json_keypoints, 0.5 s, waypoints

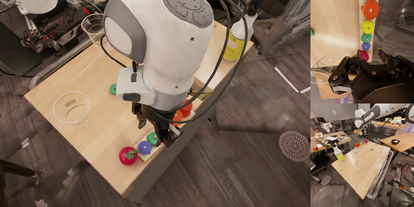R 776 -142 90, -1 -22 -97, 100 -8 1, 62. Camera 897 -267 601, -30 34 -89, 74 67 1
{"arm": {"points": [777.1, -115.7, 207.4, 735.2, -139.2, 90.1, 816.8, -145.7, 90.8]}}

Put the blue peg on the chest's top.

{"arm": {"points": [777.5, -126.1, 200.8, 734.0, -152.6, 84.6, 816.0, -158.5, 84.3]}}
